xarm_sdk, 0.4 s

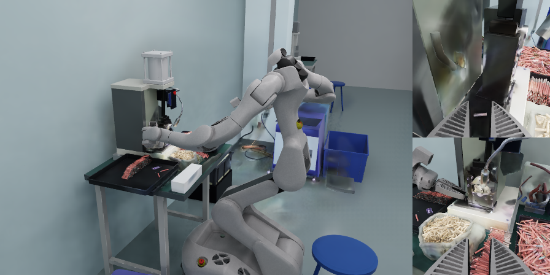R 393 -208 162, 82 33 -47, 37 -93 1, 30. L 667 -15 81, 35 -81 -48, -92 -40 0, 28. Camera -316 1663 825, 35 -87 -34, -93 -38 0
right.set_servo_cartesian([393.4, -207.6, 162.1, 179.3, -62.1, 22.6])
right.set_gripper_position(211)
left.set_servo_cartesian([666.7, -14.6, 80.7, 179.8, -61.5, -66.4])
left.set_gripper_position(197)

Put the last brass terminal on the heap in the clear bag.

right.set_servo_cartesian([393.3, -207.3, 161.8, 179.3, -62.1, 22.5])
right.set_gripper_position(216)
left.set_servo_cartesian([668.5, -20.8, 75.2, 179.3, -61.6, -62.3])
left.set_gripper_position(205)
